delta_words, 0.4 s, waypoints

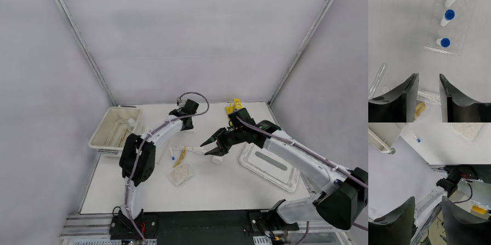R 83 571 321, -70 70 14, 46 59 -66, 33. L -8 684 533, -6 75 66, 99 -5 15, 25. Camera 802, -1 77 63, 100 2 0

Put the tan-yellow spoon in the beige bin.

R open 1 L left 8 down 44 near 104 cw 29 tipleft 2 open 21
